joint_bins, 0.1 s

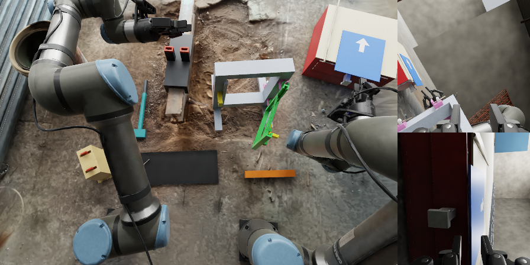R joints -111 -131 -126 63 95 -91, 573 -581 139, 94 -24 -22, 21 -7 97, 25. L joints -75 -148 -46 -201 25 -212, 673 48 281, -7 -96 26, -42 27 87, 36. Camera 159 -57 831, 27 6 -96, 8 -100 -4

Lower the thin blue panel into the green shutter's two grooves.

127 129 128 127 129 128 73 128 128 128 128 128 128 105
